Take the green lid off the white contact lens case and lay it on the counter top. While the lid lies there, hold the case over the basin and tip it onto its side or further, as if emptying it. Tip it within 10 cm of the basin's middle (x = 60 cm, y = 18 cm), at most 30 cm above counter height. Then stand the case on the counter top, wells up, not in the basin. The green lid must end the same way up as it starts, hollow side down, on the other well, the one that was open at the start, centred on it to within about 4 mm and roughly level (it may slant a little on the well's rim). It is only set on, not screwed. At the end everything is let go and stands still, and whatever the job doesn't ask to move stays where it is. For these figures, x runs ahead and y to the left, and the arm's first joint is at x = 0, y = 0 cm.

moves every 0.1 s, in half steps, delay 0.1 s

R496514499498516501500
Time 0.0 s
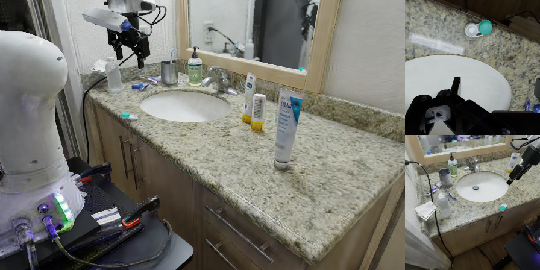C527 R441548469492597524415481549088e402445350

R490526499493532502500
R486538498491544502493
R486544498491550502493
R488548499491554502491
R492548498491554502500
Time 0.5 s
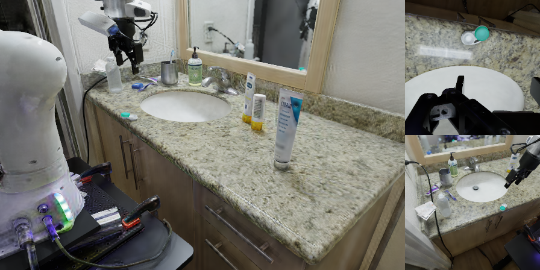C527 R438553469494598521427481566081e401444353

R492546498491556502493
R494546498491556502500
R494546498489556501494
R495546496489554501500
R497548497489554501493
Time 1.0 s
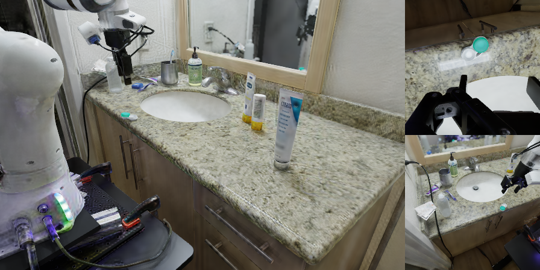C527 R435561469498599516455485588072e399444359

R499548498489554501500
R499548498489554501494
R498548499489554501500
R498548501489554501494
R499546504489554501500
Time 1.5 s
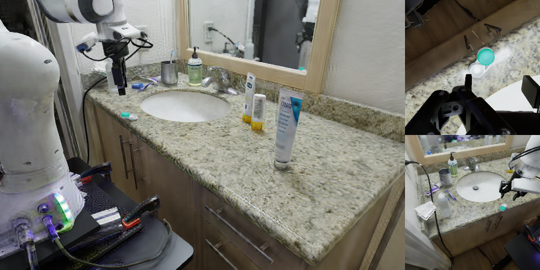C527 R433570468500600509487491599064e400443366

R502532507494538500500
R502528509494536500500
R503524511494534500500
R503524511494534500500
R503518511496524501500
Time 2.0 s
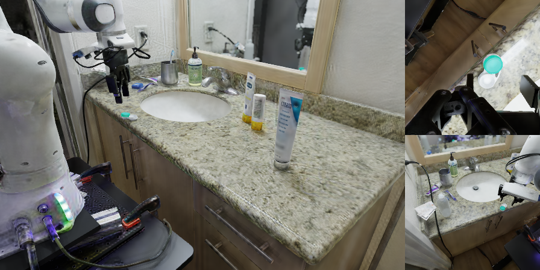C527 R432576467501600504511496599060e402443372

R503516511498520501493
R503516511498520501493
R503516511496522501495
R503518511496524501500
R503516511496522499500
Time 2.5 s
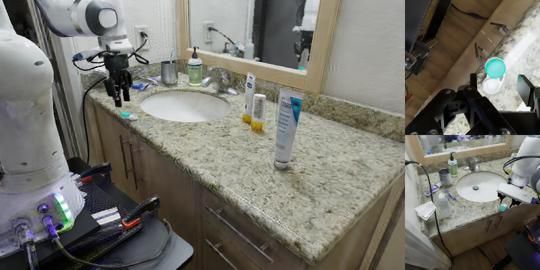C527 R431580467500600501526499596053e404443376

R503512511498516499500
R504506509500508500500
R505502510
R505498510
R505498510
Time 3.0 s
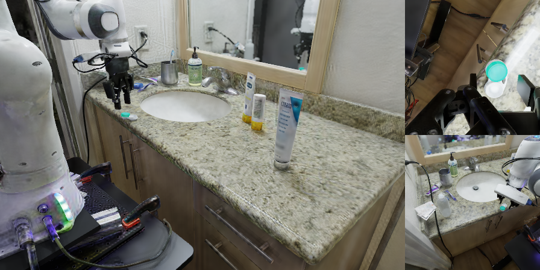C527 R431582467499600500533501594053e406443378

R505498510
R504498507
R503500505
hold
hold
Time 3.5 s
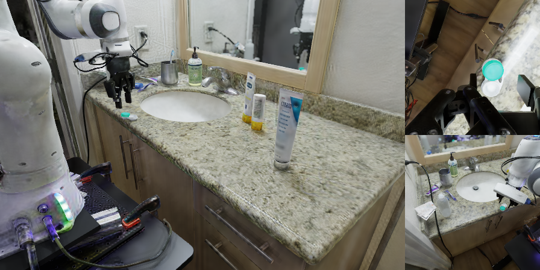C527 R432582468499600500534500594053e407443379

hold
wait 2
R501514498
R502524499
R501534498
R501532496
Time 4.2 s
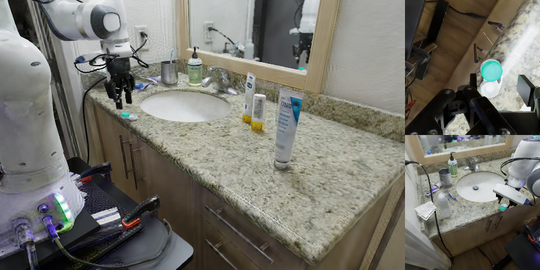C527 R432583469500600500534500594053e408443380

R500530494
R500526494
R500524494
R500524494
R500524494
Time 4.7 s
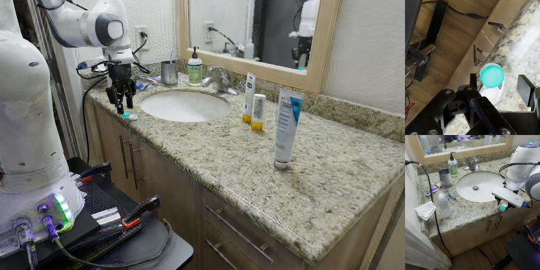C527 R432588469499600500534500594053e412444384

R498520491
R498514491
R498510491
R500506492
R500504492
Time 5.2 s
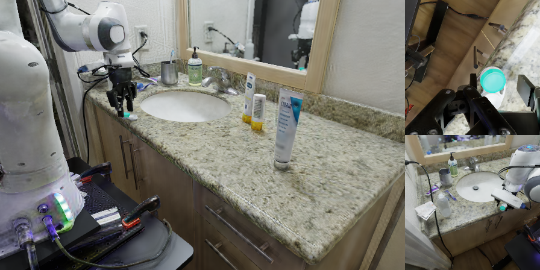C527 R432590469499600500534500594053e414444386

R501502490
R501502490
R501502490
R502502492
R502500494
R503498497
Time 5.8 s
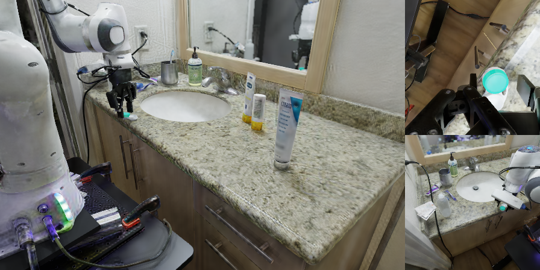C527 R432591468499600500534500594053e415444386

R502496499
R502496499
R502496499
R502496499
R502496499
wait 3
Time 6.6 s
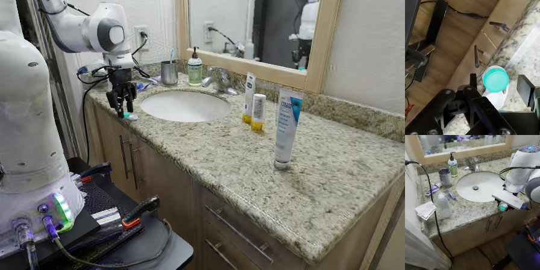C527 R432591468500600500534500594053e414444386

hold
hold
R498500499498500499460
R498500499498500499460
R498500499498500499460
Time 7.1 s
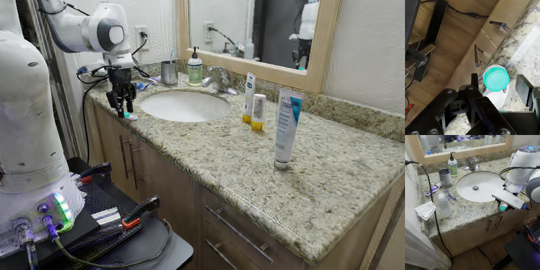C527 R432591468500600500534500594046e414444385

R498500499498500499460
R498500499498500499468
R498500499498500499470
R498500499498500499470
R498500499499500502470
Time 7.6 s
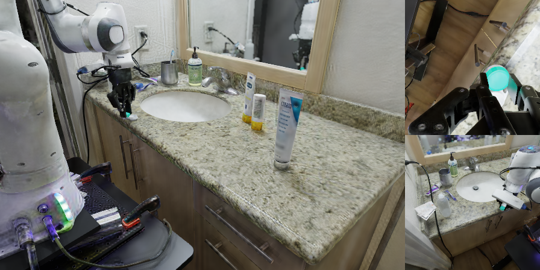C527 R432591468500600500534500594030e414444385

hold
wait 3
R499482504
R500464506
R507456533
R515454556
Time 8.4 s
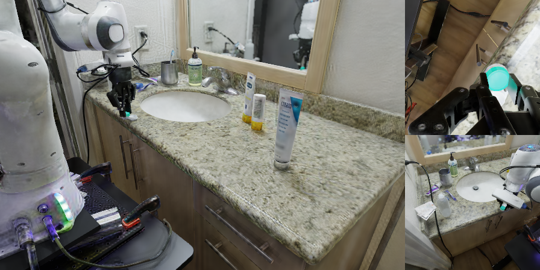C527 R433589468500600499535501594030e413444385

R512468553
R514492554
R517514549
R517528549
R516534546
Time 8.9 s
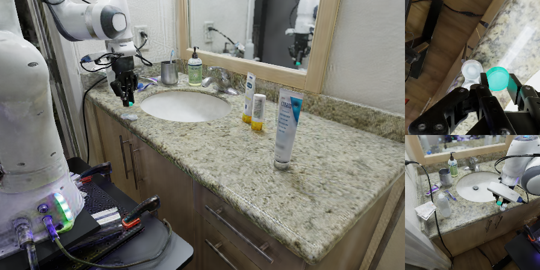C527 R434583476501600500533499594030e414444385

R512538537
R510538530
R508536523
R507534521
R505532520
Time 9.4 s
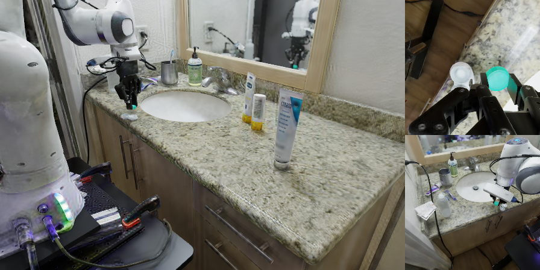C527 R436588479500600498533502594030e420446391

R505532520
R503530520
R503524520
R501518519
R501514519
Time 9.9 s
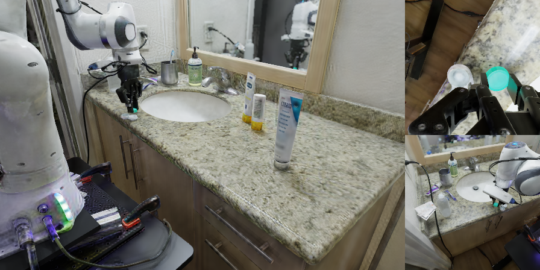C527 R436591479500600498533502594030e423447393

R501512519
R501512519
R500512515
R499510510
R500506506
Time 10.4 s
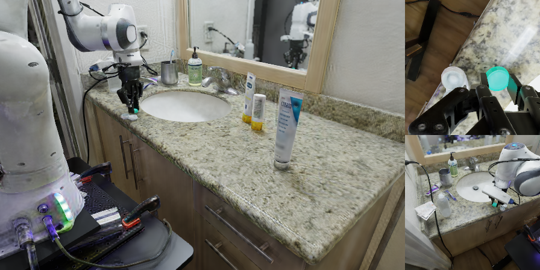C527 R436592480500600499534501594030e424448394

hold
hold
hold
hold
hold
R501498498499500498523
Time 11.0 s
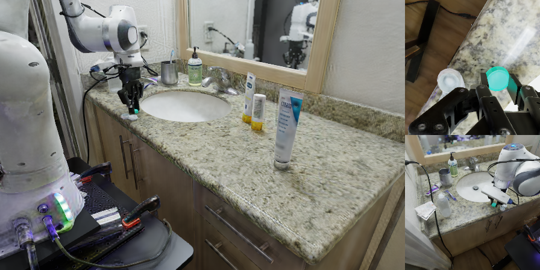C527 R436593482499600500534500594030e426448395

R501500498499500498524
R501498498498500499523
R501498498500500500516
R501498498500500500507
hold
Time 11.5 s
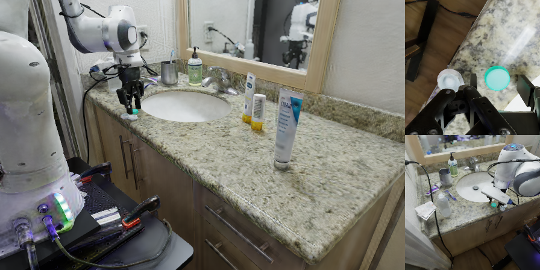C527 R436593482500600500534500594053e425448395

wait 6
R501484498
R501470498
R499452483
R497440468
R494448440498496499500
R496464418499494498500
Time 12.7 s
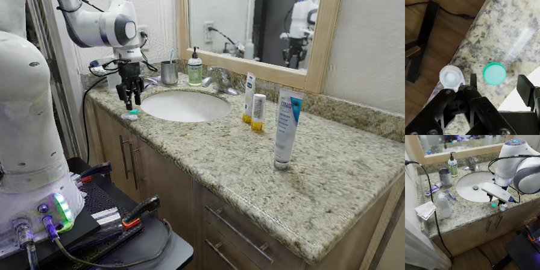C527 R436588481499600501535500594053e422447392

R498480420497494497500
R500502427497494497500
R498516441
R497524451
R498524464
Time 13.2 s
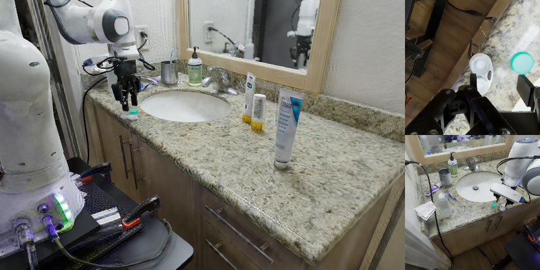C527 R436586472500600499532501595053e414444385

R499522475
R500520485
R501520490
R502524494
R503526497
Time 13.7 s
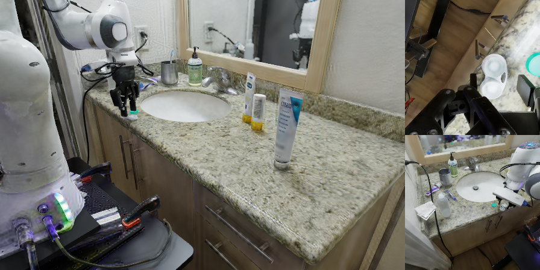C527 R435589467500600498532501595053e414444385

R503526497
R503522497
R502518499
R504514499
R504510499
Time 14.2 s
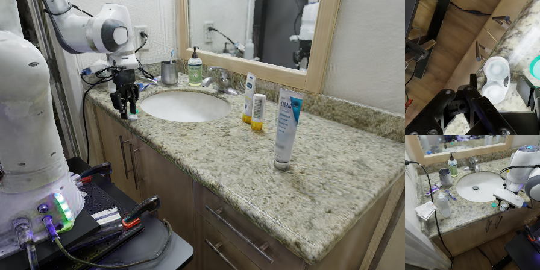C527 R435592467500600499531501595053e416444386

R504510499
R504508499
R502508499
R501506498
R498504499
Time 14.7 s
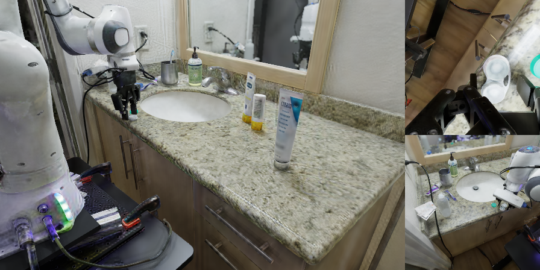C527 R436592467500600499531501595053e416445387

hold
hold
hold
hold
hold
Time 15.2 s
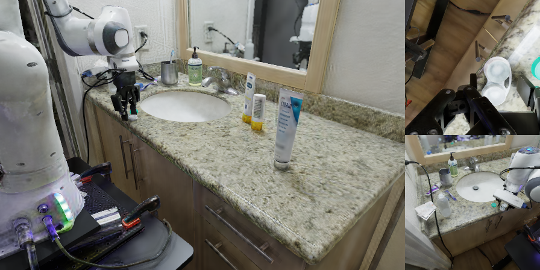C527 R435593467500600499531501595053e417445387

hold
R502498499501500498460
R501498498501500498460
R501498498500500500460
R501498498500500500460
R501498498500500500467
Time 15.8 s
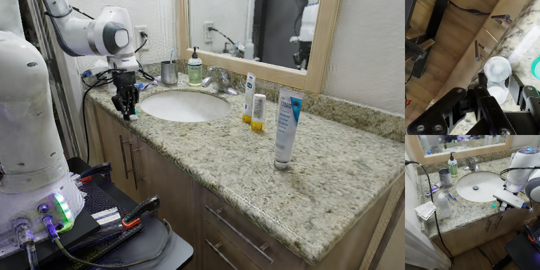C527 R436593467500600499531501595034e417445387

R501498498500500500467
R501498498500500500467
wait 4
R501482498500502500490
R500466500500506500490
R507444506
R512426510
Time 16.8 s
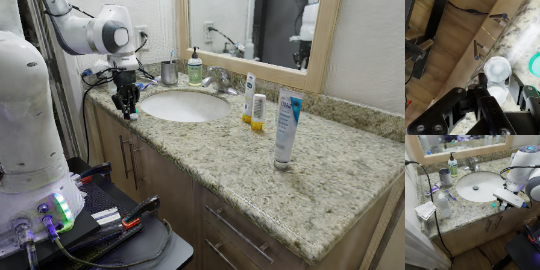C527 R436591467501600500534500594034e415444386

R532412528
R551402548
R569404563
R581410573498498506490
R590418578498496508490
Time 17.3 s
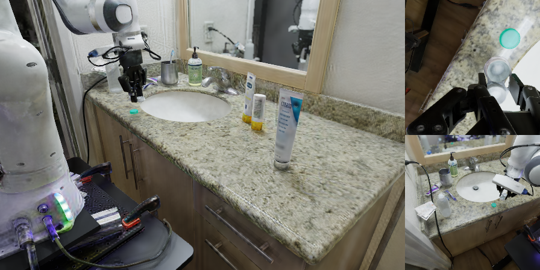C527 R445576473503600501535498594034e410443380

R594424579496496507490
R597430584494496507490
R596436586494496507490
R597438590510496509490
R599440591527494514490
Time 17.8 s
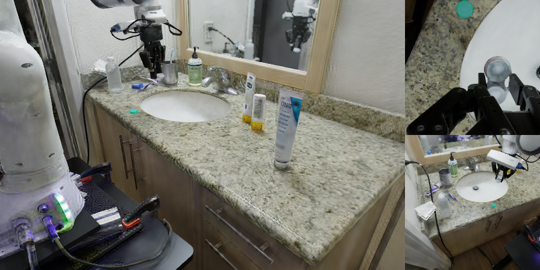C527 R461559486503600503535496593034e416444383

R595444583539494517490
R588446579549496518490
R558466560553496517490
R532486542554496515490
R512502522552496513490
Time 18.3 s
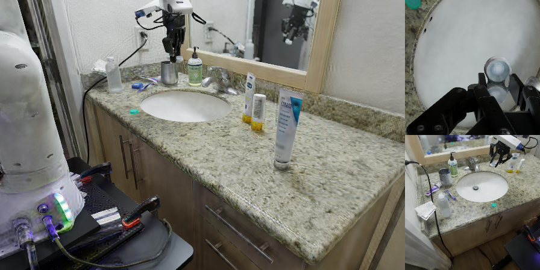C527 R476547499495595531536473590034e420444384

R503510505553498511490
R501508496552498509490
R500504492552498509490
R500500494552498509490
R499498498554500509490
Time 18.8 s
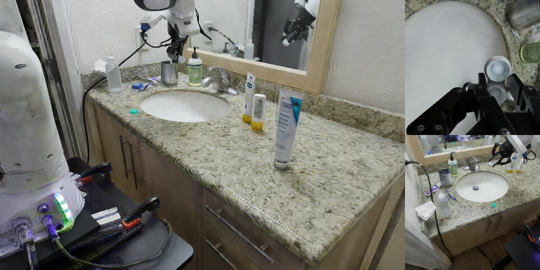C527 R477547501487577562538447575034e419444382

R498498501554498509490
R493496502555496510490
R495494505557496510490
R498496506557498510490
R502498507557498512490
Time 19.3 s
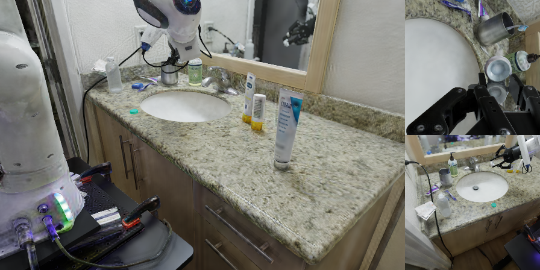C527 R476546501483551585542426553034e421444381

R506502508557498512490
R510504509557500512490
R512506508557500512490
R512508508559502513490
R514508508558502515490
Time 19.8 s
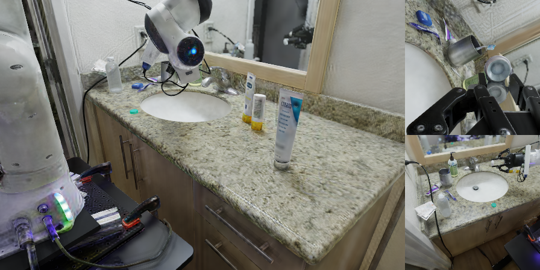C527 R475544501479516596547415525034e430446384

R517510507558502515490
R517512507556502514490
R519516507541504510490
R522516510525504507490
R523512515513502504490
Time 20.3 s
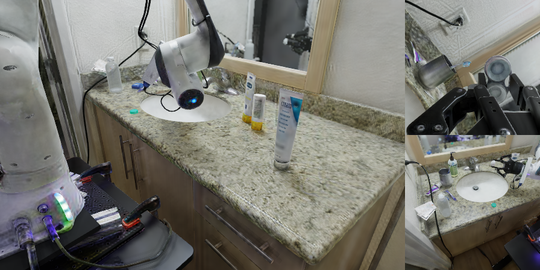C527 R474544500479484596554416498034e445452390

R521504514508502502490
R520500512
R516502511
R512506508
R509510505
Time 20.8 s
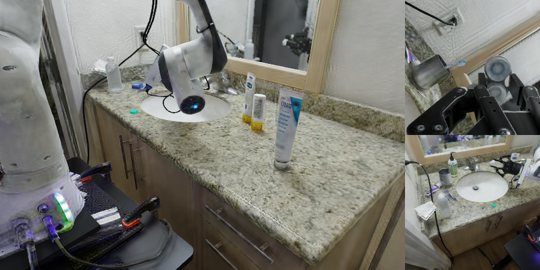C527 R476544501480480596554416494034e448455391

R505510504
R501506502
hold
R498498501
R496496501
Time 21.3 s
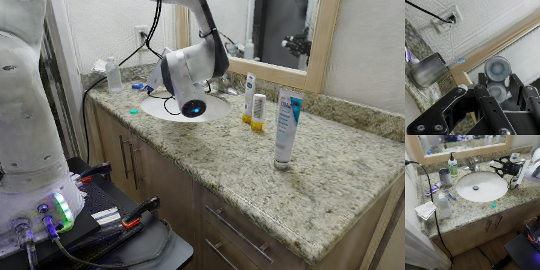C527 R477546502480479596555417493034e450456393

R496496499
R498496499
R499496498
R499496498
R499496498
R499496498
R499496498
R499498498
hold
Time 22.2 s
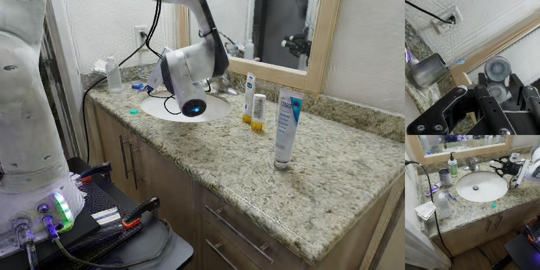C527 R477545502480479596555417493034e450456393

hold
R497502497
R497502497
R497504497482500497490
R498504499464500494490
R498502499451500490490
R494490498445498490490
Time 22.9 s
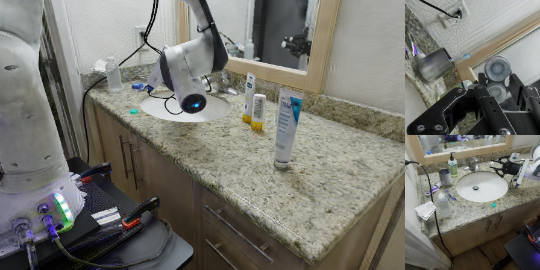C527 R478547502481488597553415500034e446454391

R490486493443498490490
R488490490443496490490
R489498488441496489490
R491504489441496489490
R494506492441498489490
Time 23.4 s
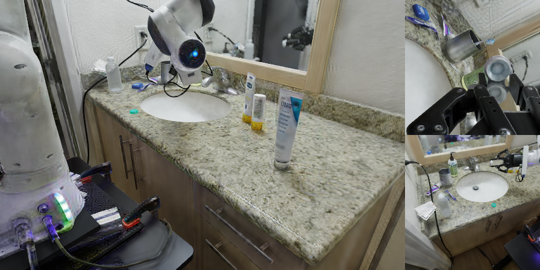C527 R477546502481524595547417530034e429446384

R498504499443498490490
R503504503443498488490
R507504506443500488490
R509504507443500488490
R510504509443500488490
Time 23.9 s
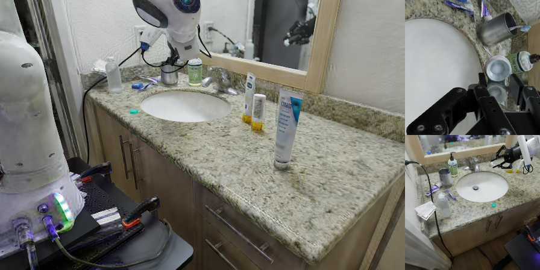C527 R476547500483558580541431559034e419444380

R509504511445500488490
R511506512445502488490
R511506512445502488490
R511506512445502488490
R511508512445502488490
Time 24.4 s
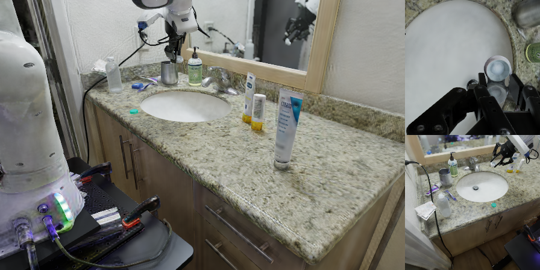C527 R476547499488582556536451579034e417443380

R513512512445500490490
R500532494446500493490
R485552479448502493490
R480556474457502496490
R471560469461500497490
